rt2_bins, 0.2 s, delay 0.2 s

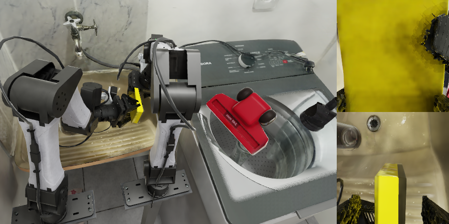R 332 -152 614, 25 28 -93, -9 -95 -31, 62. L 281 -138 584, 21 -93 -32, -1 -33 95, 66. Camera -250 1 1253, 57 -29 -77, -29 -95 14

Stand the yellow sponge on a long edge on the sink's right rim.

0 128 128 128 128 128 128 116 128 128 128 128 128 128 83
